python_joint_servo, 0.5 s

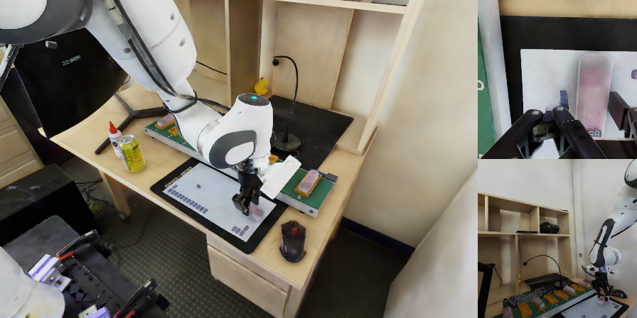R joints -25 29 4 -126 -4 155 -108, 516 -196 28, 0 0 -100, -100 2 0, 46. Camera 86 -468 632, 62 45 -64, 58 -81 -1
arm.servo_j([-0.433, 0.507, 0.064, -2.193, -0.073, 2.702, -1.885])
arm.gripper.move(0.046)

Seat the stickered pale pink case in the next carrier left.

arm.servo_j([-0.432, 0.501, 0.062, -2.204, -0.075, 2.702, -1.883])
